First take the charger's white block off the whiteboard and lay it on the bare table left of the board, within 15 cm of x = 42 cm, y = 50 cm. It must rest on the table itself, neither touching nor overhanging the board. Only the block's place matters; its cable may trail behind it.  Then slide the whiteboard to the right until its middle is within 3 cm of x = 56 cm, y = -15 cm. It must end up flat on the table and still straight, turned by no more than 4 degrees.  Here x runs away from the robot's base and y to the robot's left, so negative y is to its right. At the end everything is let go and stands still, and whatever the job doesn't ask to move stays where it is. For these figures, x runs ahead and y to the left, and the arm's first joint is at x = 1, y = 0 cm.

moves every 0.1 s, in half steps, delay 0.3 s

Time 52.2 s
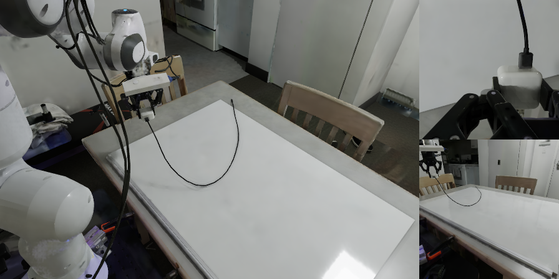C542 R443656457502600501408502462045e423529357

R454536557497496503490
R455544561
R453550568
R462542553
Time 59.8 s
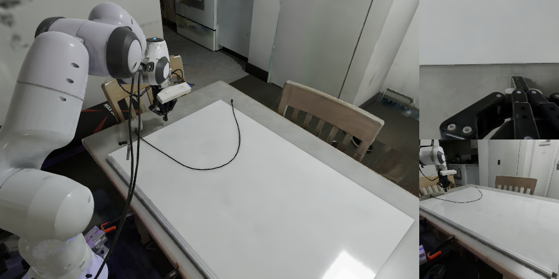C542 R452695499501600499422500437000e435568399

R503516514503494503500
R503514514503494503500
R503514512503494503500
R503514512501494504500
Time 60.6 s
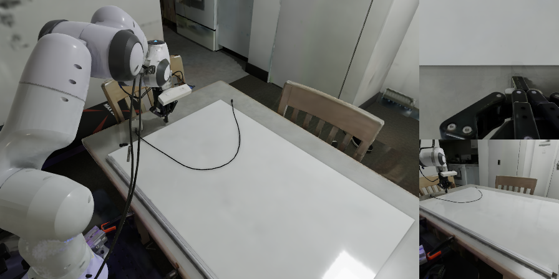C542 R453697500501600499424500435000e436570400

R496498501
R495496497
R497496497
R499498494
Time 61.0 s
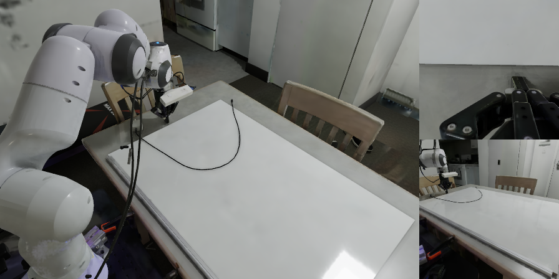C542 R453699501500600500424500434000e437572401

R499498494
R499498494
R499498494
R500498494
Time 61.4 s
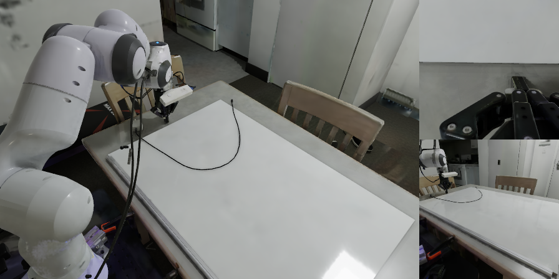C542 R453699502499600500424500435000e437572401

R501496496
R501496496
R501496498
R501496498
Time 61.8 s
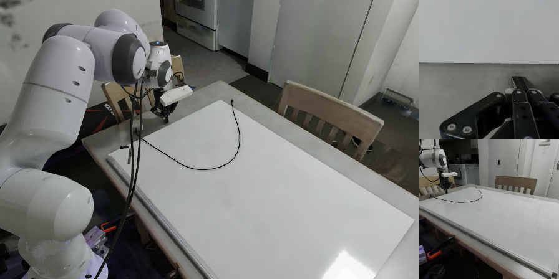C542 R452699501499600500424499435000e437572401

R501496498
R501496498
R501496498
hold
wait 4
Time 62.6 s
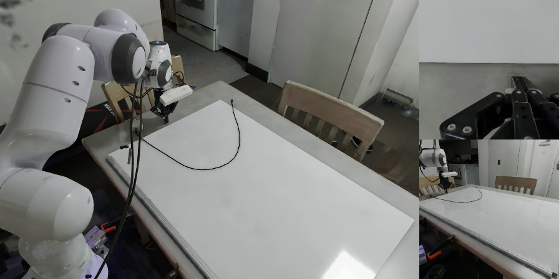C542 R453698501499600499424499435000e437572401

R498504499
R498506499
R500508498
R500510498
R501512498
R503512497
R507512494
R508512492
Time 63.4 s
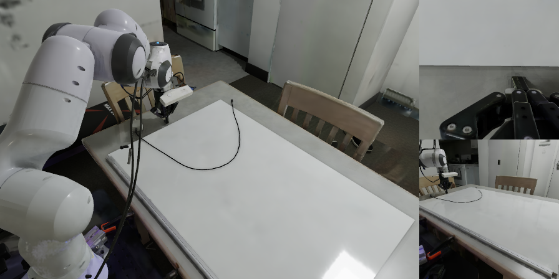C542 R453699500499600499424498435000e437572400

R512510489
R513510484
R515510480
R517514477
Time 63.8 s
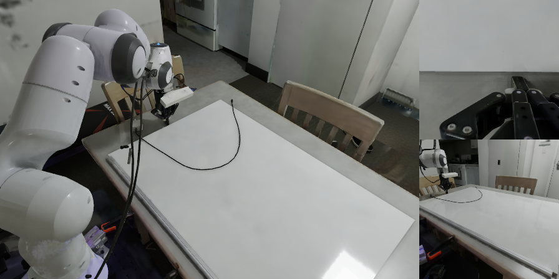C542 R453700499499600498424498435000e437571400

R518516473
R524516465
R530518455
R534518446
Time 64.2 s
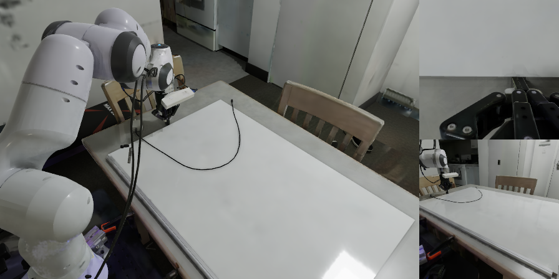C542 R454700498499600500424499435000e437570399

R542520436
R546522431
R550522428
R550524428
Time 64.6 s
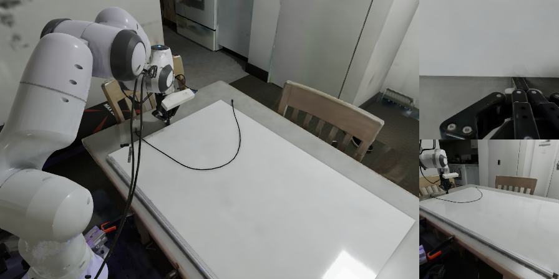C542 R455700497499600502424500435000e438568398

R550528428
R550526428
R550526428
R552528427
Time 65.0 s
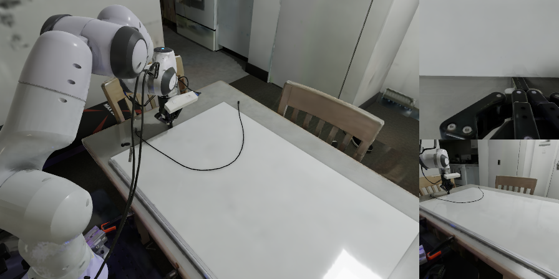C542 R458700492499600502424500435000e439566396

R552528427495500497500
R552528427495500497500
R551528425495498497500
R557528422493498498500e524486482
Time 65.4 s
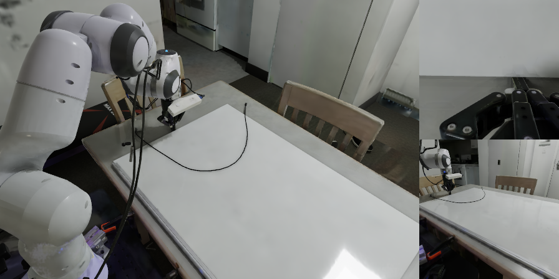C542 R462700487498600502424500435000e441563395

R562526412493500498500
R566528409493500498500
R562530412493500498500
R558530417493500498500
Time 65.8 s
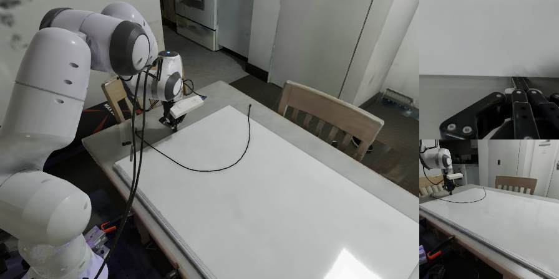C542 R464699484498600503424501435000e442561393

R556534418493498498500e525492483
R554536420493498498500
R546538431
R537540443
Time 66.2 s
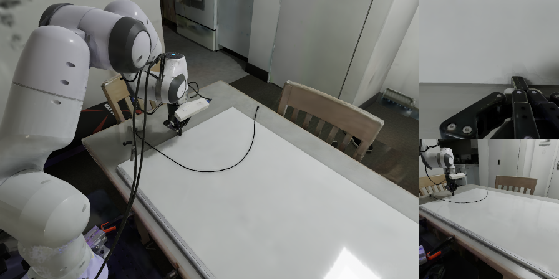C542 R470698477499600502424500435000e444559390

R531542451e523508494
R531536451
R535542450e527508493
R533542452e529508493
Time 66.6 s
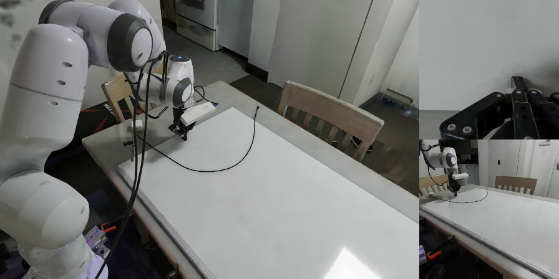C542 R474698472499600500424499435000e445556388

R520540474
R508534492e518518506
R502532501e515520509
R500530506
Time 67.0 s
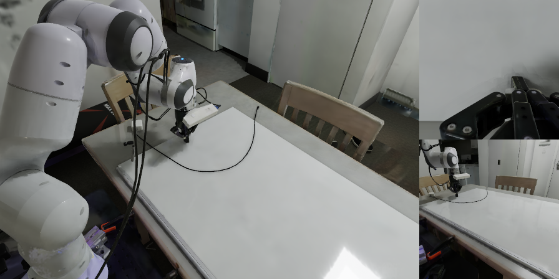C542 R477698468499600499424499435000e445556387

R497528511
R494526518
R491526523
R490524525
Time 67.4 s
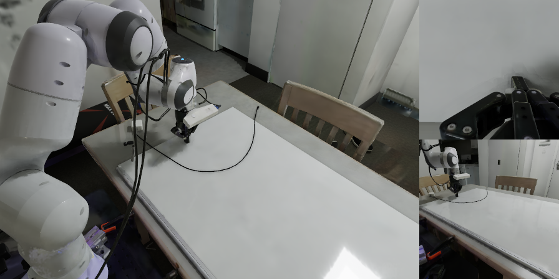C542 R476698468499600499424499435000e445555387

R490524525
R492526525
R492526525
R493526522
R500500500
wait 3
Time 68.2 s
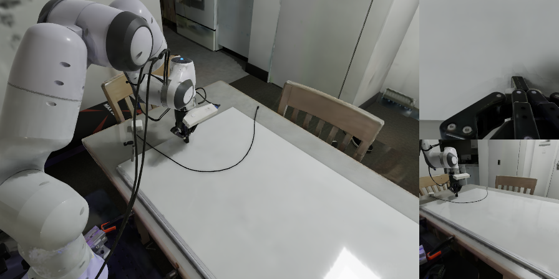C542 R476698469499600499425499434000e445555387

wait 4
R495482512
R487464522
R473464548
R465466567
R463474575
R471486563
R479502557
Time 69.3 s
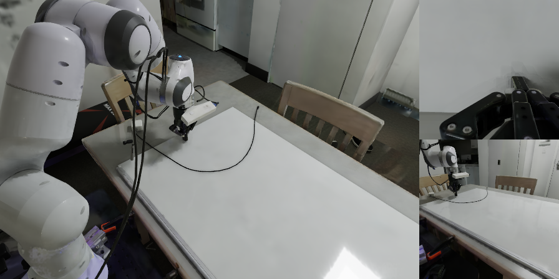C542 R473696472500600499425500434000e444555387

R486512551
R491518548
R493518545
R494514541
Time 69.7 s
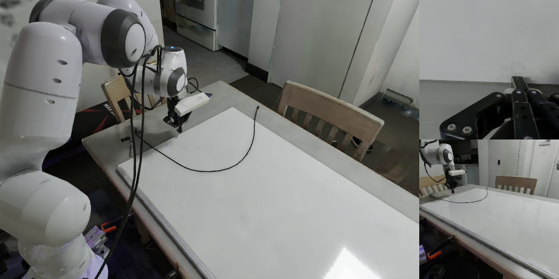C542 R468693479500600500425500434000e441556389

R495514536
R498516532500504500500
R499518527
R498520525
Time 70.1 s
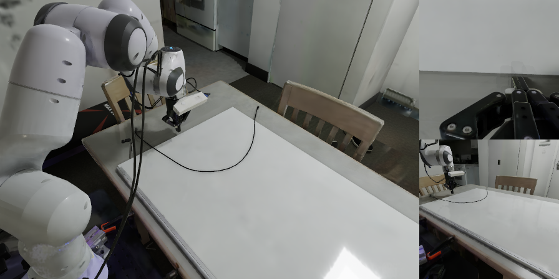C542 R467695482500600499425500434000e441559392

R502516524
R503510522
R503506522
R505502519
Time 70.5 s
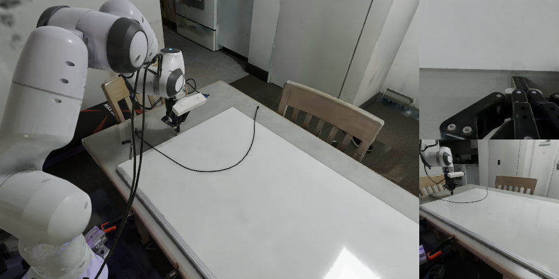C542 R466697484500600499425499434000e441561393

R505502519
R504502517
R503502514
R502504510
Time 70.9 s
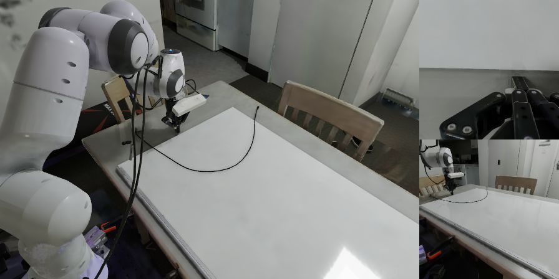C542 R466698484500600499424499435000e441562394

R501502506
hold
hold
hold
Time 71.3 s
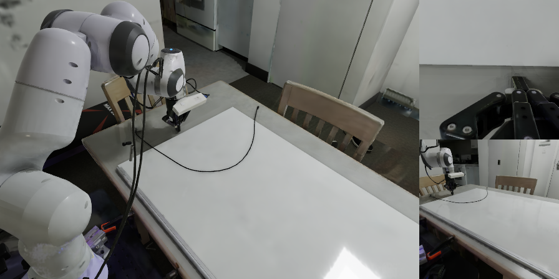C542 R466698486500600500424500435000e441563394

hold
hold
hold
hold
hold
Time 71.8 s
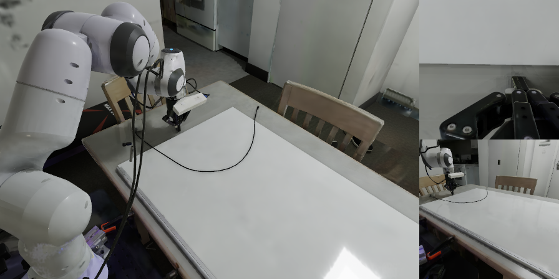C542 R467698487500600499424500435000e441564395

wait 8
R499500496
R499504496
R499510496
R499514496
R500518494
R504522493
R508522490
R514522488
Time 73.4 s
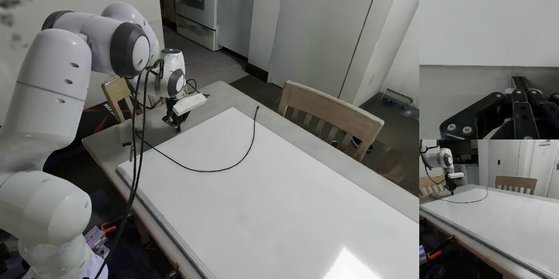C542 R466699486500600499424499435000e441564395

R517518485
R521520478
R522518474
R523518467
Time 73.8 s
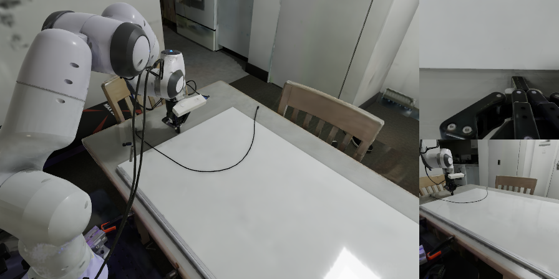C542 R466700485500600498424499435000e441563394

R522516466
R523516461
R529516451
R533518444
